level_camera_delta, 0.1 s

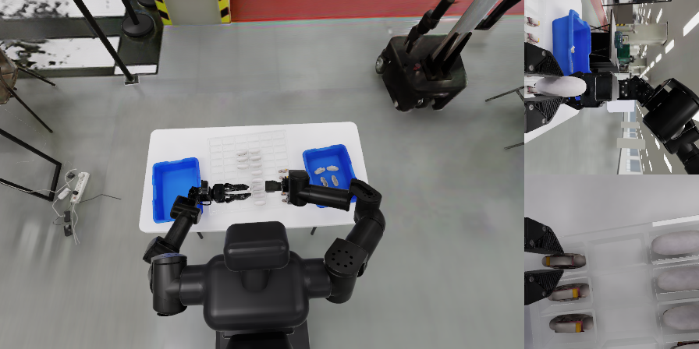R 135 1290 376, 0 100 0, 2 0 100, 18. L -66 1163 376, 100 0 6, 6 0 -100, 22. Camera 1328, 0 93 37, 100 0 0

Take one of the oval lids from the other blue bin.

R494506499500499501499 L500500500500500500478
